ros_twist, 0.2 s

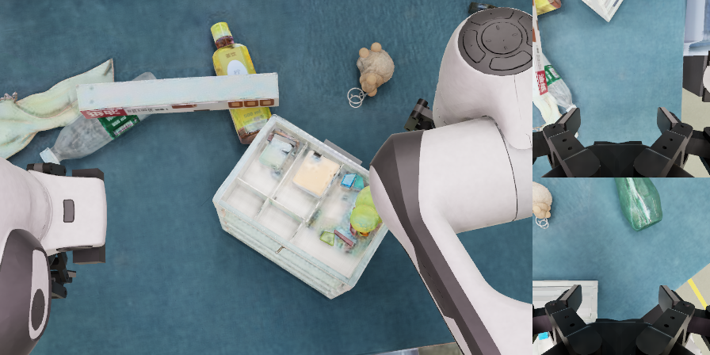R 408 -247 270, -6 -16 -98, -56 -81 17, 85. L 336 244 315, 3 -1 -100, -100 2 -4, 85. Camera 209 17 1110, 22 -2 -98, -8 -100 0

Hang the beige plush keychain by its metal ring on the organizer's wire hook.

right_twist: {linear: {x: 0.094, y: 0.013, z: -0.058}, angular: {x: -0.07, y: 0.19, z: 1.09}}
right_gripper: {position: 0.085}
left_twist: {linear: {x: 0.000, y: 0.000, z: 0.000}, angular: {x: 0.00, y: 0.00, z: 0.00}}
left_gripper: {position: 0.085}
